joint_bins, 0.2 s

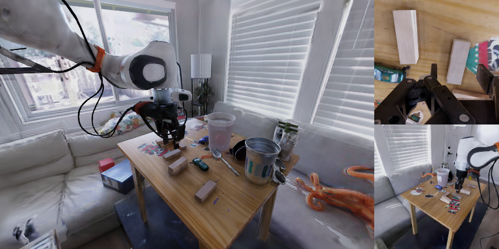R joints 0 -6 4 -125 -2 120 2, 513 31 62, 2 -3 -100, -7 100 -3, 55. Camera 201 -384 356, 64 66 -38, 71 -70 -2

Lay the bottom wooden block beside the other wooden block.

128 128 128 128 128 128 128 161
